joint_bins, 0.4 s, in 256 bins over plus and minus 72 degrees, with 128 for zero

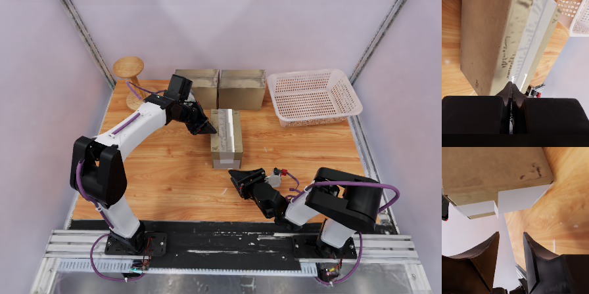R joints 62 99 14 65 33 99, 228 -16 75, 85 43 -30, -25 -17 -95, 36. L joints -22 101 81 -37 23 -53, 361 61 170, 32 -55 -77, 29 -71 64, 0. Camera -117 14 859, 51 2 -86, 2 -100 -2

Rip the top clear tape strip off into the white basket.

128 128 128 128 128 127 107 128 128 128 128 127 128 0
